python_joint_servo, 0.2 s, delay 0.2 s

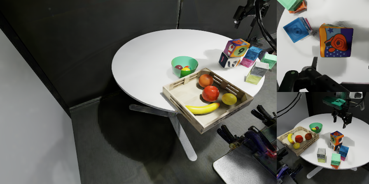R joints 2 27 -29 -102 17 125 -16, 596 -262 233, 1 2 -100, 30 95 2, 88. Camera 145 538 554, 66 -25 -71, -42 -90 -8
arm.servo_j([0.032, 0.464, -0.509, -1.781, 0.292, 2.181, -0.279])
arm.gripper.move(0.088)

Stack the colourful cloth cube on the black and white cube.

arm.servo_j([0.063, 0.393, -0.534, -1.781, 0.222, 2.119, -0.214])
